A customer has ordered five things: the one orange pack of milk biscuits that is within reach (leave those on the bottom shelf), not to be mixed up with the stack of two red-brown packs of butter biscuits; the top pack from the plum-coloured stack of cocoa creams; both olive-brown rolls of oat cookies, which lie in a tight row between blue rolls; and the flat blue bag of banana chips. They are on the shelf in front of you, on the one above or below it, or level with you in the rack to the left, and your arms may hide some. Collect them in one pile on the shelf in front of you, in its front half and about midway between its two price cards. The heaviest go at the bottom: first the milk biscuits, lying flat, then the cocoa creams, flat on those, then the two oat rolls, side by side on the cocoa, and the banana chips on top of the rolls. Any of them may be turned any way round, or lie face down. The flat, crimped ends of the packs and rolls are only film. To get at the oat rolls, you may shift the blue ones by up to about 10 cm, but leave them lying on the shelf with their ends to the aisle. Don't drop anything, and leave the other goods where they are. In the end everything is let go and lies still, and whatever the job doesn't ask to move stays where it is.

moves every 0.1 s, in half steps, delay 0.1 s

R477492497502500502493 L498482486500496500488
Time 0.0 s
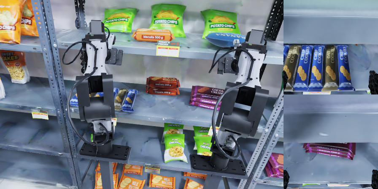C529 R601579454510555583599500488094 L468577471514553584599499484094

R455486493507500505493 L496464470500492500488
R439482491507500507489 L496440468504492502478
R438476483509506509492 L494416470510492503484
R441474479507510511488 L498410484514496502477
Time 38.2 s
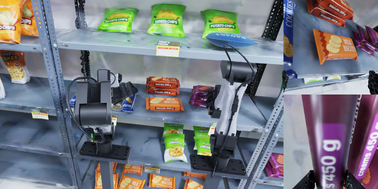C529 R603629490516517597499599483035 L491619467562539568572438469093

L518482466517548510500
L520484469510536501500
L523486471503526496500
L519480478503518494500
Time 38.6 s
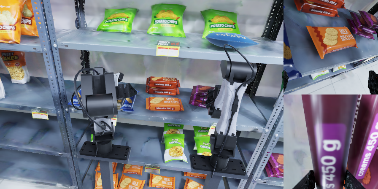C529 R603629490516517597499599483035 L491619464570541559571448452093

L516480482501514492500
L514478486499512490500
L513482488499508492500
L509488491499506492500
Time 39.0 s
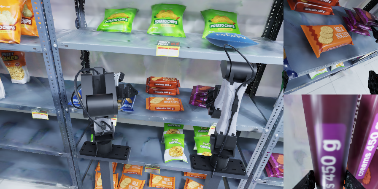C529 R603629490516517597499599483035 L492618463573539556568448448093

L507496491497504494500
L503498496
hold
hold
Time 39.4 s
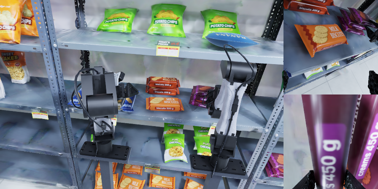C529 R603629490516517597499599483035 L493617462576537554565445447093

hold
hold
R477496497502494500490 L480512502501490512500
R455492493504488500490 L462528503503480524500
R434490490506486499490 L448542502502472534500
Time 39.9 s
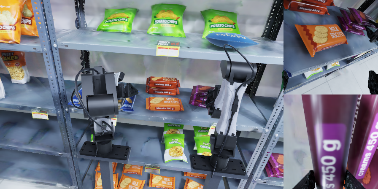C529 R602629490516517597499599483035 L492617462574538555566446448093

R424490485506486499490 L442556501501468540500
R427488477508492499490 L437572497495466541500
R434486474508496499490 L433586494491464543500
R440480473510502501490 L431592494489462544500
